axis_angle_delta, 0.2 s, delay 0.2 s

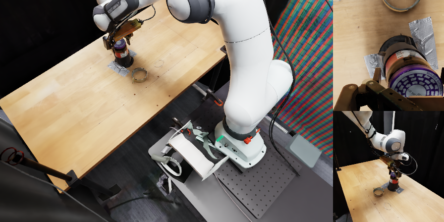R 656 116 103, -2 1 -100, 0 100 1, 88. Camera -88 427 913, 36 -29 -89, -64 -77 -1

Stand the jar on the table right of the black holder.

position: 1.0 0.0 -1.1; rotation: -0.22 -0.96 -0.15 1.3
